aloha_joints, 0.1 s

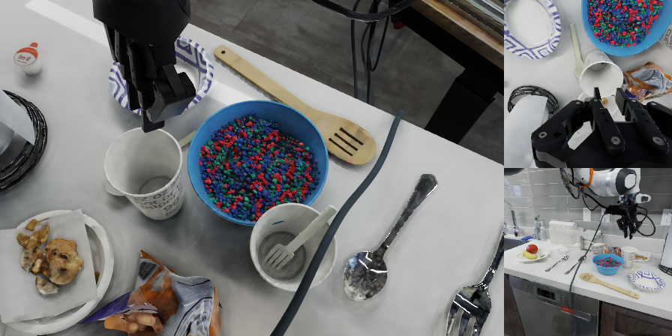R joints -16 33 8 -74 -3 120 1, 766 -136 194, 22 -2 -98, 17 99 1, 29. Camera 853 121 559, -30 -34 -89, -75 66 -1
[-0.284, 0.570, 0.142, -1.288, -0.059, 2.091, 0.011, 0.32]

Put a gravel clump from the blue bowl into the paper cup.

done
